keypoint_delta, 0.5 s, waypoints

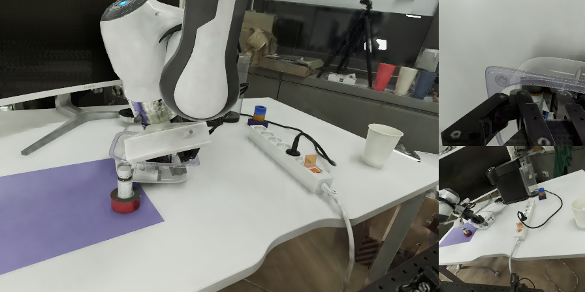R -53 312 537, 21 90 38, -95 28 -15, 23. Camera 335, 5 42 91, 99 -12 0

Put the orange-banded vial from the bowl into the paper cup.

R492439499474509495516495502
